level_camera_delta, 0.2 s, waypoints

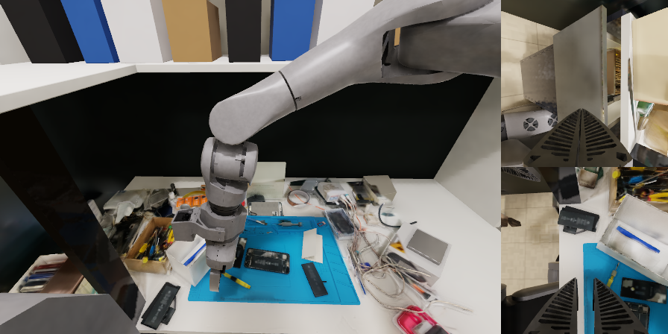R -87 500 266, -15 99 -5, 4 6 100, 27. L -413 635 106, 4 71 71, 4 -71 71, 0. Base. Camera 831, 0 54 84, 100 1 0

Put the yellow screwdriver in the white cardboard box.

R514517513500517495501 L500500500500500500500
